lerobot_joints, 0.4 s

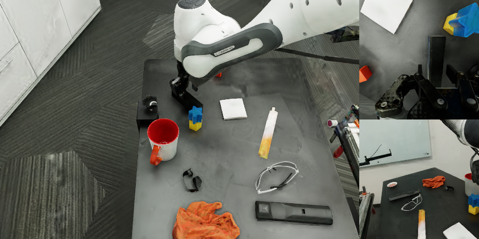R joints -19 42 -14 -91 11 132 15, 598 -361 61, 0 0 -100, 79 61 -1, 53. Camera 660 328 869, -3 -58 -81, -100 5 0
{"j1.pos": -19.5, "j2.pos": 42.1, "j3.pos": -14.0, "j4.pos": -90.8, "j5.pos": 10.6, "j6.pos": 132.2, "j7.pos": 14.9, "grip.pos": 61}

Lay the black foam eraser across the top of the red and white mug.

{"j1.pos": -20.0, "j2.pos": 45.2, "j3.pos": -13.6, "j4.pos": -89.1, "j5.pos": 11.2, "j6.pos": 133.7, "j7.pos": 13.8, "grip.pos": 52}
